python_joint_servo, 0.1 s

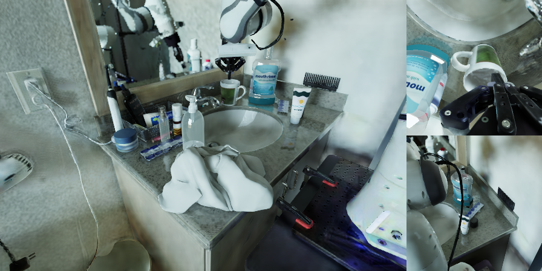R joints 9 17 -25 -115 -11 146 38, 638 -200 147, 21 -27 -94, 72 70 -4, 0. Camera 85 544 382, 60 -62 -51, -72 -69 0
arm.servo_j([0.155, 0.289, -0.431, -2.006, -0.189, 2.545, 0.665])
arm.gripper.move(0.000)

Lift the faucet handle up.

arm.servo_j([0.139, 0.135, -0.361, -2.250, -0.023, 2.750, 0.576])
